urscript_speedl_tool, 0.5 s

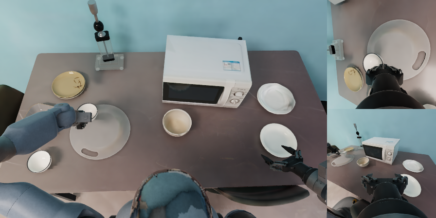R 467 867 290, -33 60 73, 92 4 39, 103. L -389 1060 508, -1 93 37, 2 37 -93, 7. Camera 1121, 2 87 48, 100 -2 0

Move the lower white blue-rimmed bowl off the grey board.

speedl(in_tool([0.000, 0.000, 0.000, 0.00, 0.00, 0.00]), a=5) # right
rq_move(0) # right
speedl(in_tool([0.012, -0.075, 0.035, 0.00, 0.00, 0.00]), a=5) # left
rq_move(255) # left
